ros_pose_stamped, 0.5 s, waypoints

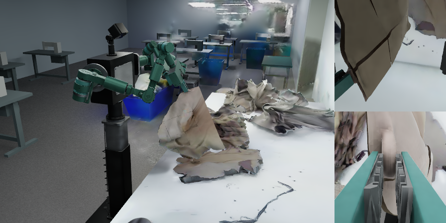R 472 -63 543, 36 36 -86, 20 -93 -30, 10. L 365 39 544, 58 -30 -75, 15 95 -27, 80. Camera 949 -1676 1015, -32 88 -34, 94 34 0
right_pose: {position: {x: 0.4724, y: -0.0635, z: 0.5431}, orientation: {x: -0.962, y: -0.067, z: -0.200, w: 0.171}}
right_gripper: {position: 0.0096}
left_pose: {position: {x: 0.3651, y: 0.0386, z: 0.5440}, orientation: {x: 0.028, y: 0.936, z: -0.152, w: 0.317}}
left_gripper: {position: 0.0800}

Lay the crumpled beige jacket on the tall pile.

right_pose: {position: {x: 0.4708, y: -0.0456, z: 0.5490}, orientation: {x: -0.963, y: -0.053, z: -0.206, w: 0.167}}
right_gripper: {position: 0.0000}
left_pose: {position: {x: 0.3698, y: 0.0168, z: 0.5384}, orientation: {x: 0.034, y: 0.929, z: -0.112, w: 0.352}}
